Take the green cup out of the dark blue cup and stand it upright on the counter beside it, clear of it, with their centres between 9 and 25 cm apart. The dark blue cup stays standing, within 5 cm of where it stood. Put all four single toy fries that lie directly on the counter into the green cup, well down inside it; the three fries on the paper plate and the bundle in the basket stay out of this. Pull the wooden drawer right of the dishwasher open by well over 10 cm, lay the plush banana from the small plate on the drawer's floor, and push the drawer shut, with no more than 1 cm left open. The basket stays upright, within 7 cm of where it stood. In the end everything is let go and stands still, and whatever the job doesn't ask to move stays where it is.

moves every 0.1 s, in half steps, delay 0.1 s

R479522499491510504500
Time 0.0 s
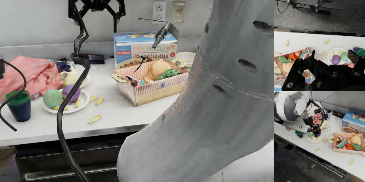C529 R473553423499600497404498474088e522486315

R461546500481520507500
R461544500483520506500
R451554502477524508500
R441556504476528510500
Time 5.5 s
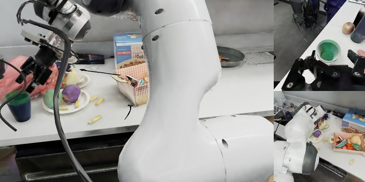C529 R398605437443563448433500574088e499517379

R481530472
R491524482
R497518488
R500512492
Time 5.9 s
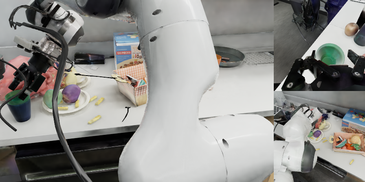C529 R394608434443563447432501574088e497517379

R502510493502502500473
R502508493502502500473
R502508493502502500476
R502506493502502500484
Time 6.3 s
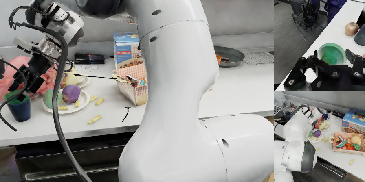C529 R394609433443563447433501574078e497517379

R504506493502500500484
R504506493502500500484
R507506494
R507506494
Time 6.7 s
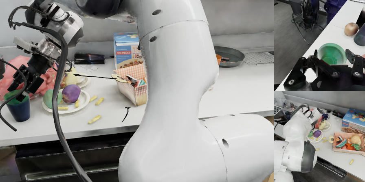C529 R393609433443563448433501574078e497517379

R507506494
R507506494
R507468496
R507430496
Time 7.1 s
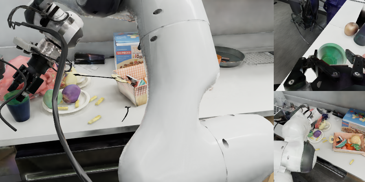C529 R393609433443564449433500575078e497516378

R506382499
R506338499
R506358499
R506398500
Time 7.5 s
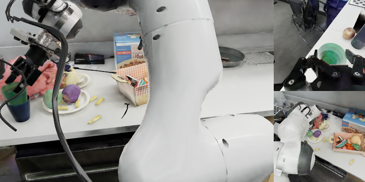C529 R393598433442564449433499574078e499513375

R506442500
R504474501
R505486503495498497490
R505484503495498497490
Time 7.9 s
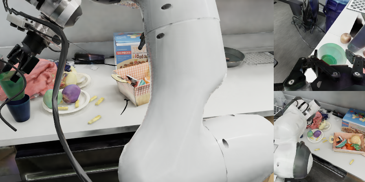C529 R394590432442565450433498575078e500509372

R503484505
R502486508
R498490509
R496496507
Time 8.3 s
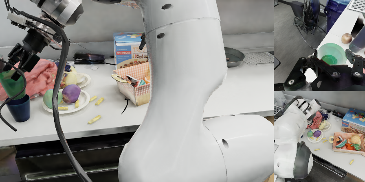C529 R395588432443564448433501574078e500509372

R495500503
R494504501
R496504499
hold
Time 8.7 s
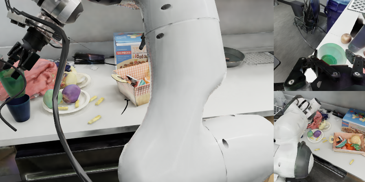C529 R394588433443564448433501574078e500510373

hold
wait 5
R532500494
R561498489
R571498486
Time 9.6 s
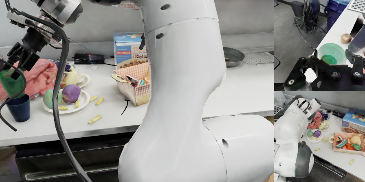C529 R395588433443564448433501574078e500510373

R592502481
R603506474
R612510468
R585508470
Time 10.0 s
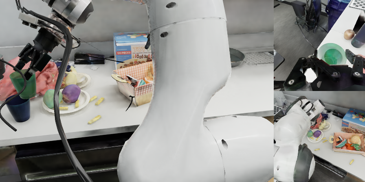C529 R405589433444564448433502574078e504507371

R581518469
R579530468
R586542466
R567532473
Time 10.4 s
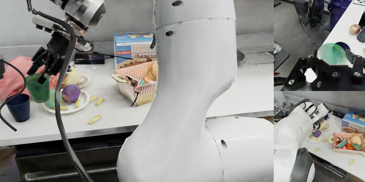C529 R416593431445565447433503574078e508503368

R568538477503502505490
R568542477503502505490
R573550478503502505490
R577558477505504505490
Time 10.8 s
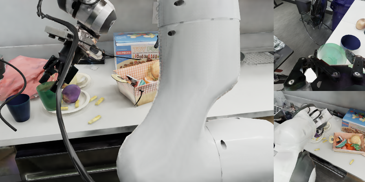C529 R426599428445564446432504573078e511502368

R579562478505504505490
R569554479507504504490
R546546484507504504490
R526536489507504504490
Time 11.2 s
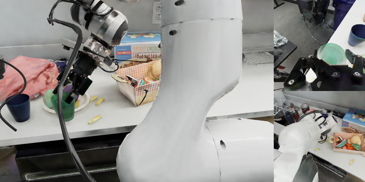C529 R437609426445563445432504573078e513502368

R510526491507504504490
R505518495507504504490
R501514498507504504490
R502510500507504504490
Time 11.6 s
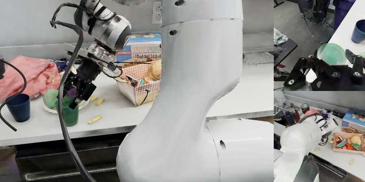C529 R438612425445563446432504573078e513502368

R500508500505504505514
R500506500505504505511
R500506498505504505511
R500506498505504505500
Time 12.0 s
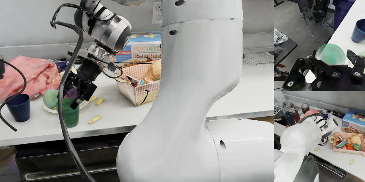C529 R438612425445564446432503573086e513502368

R501506498505502503500
R503502497
R503496497
R504494499
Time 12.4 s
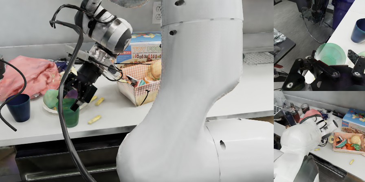C529 R438614425443564448433501574088e513502368

R502494500
hold
hold
R508488506
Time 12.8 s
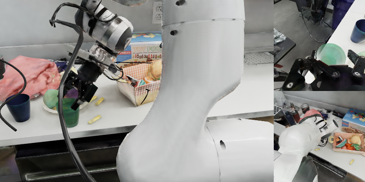C529 R438613425443564448433500574088e514501367

R516474515
R527454524
R535436532
R529444524
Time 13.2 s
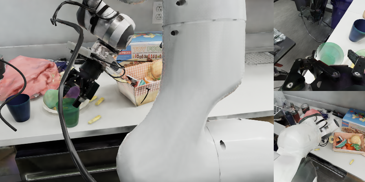C529 R441609428442565450434498575088e514500365

R520462516
R514482505493496498500
R508494500493496496500
R506498499493496496500
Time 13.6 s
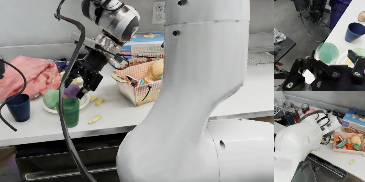C529 R443604430441565451434497575088e515499364

R506498499493496496500
R505498503493496498500
R503500505
R500504506
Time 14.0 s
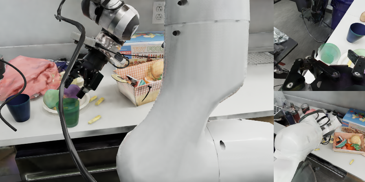C529 R444604429443564449433499574088e516499364

R497506505
R497506503
R496502501
hold
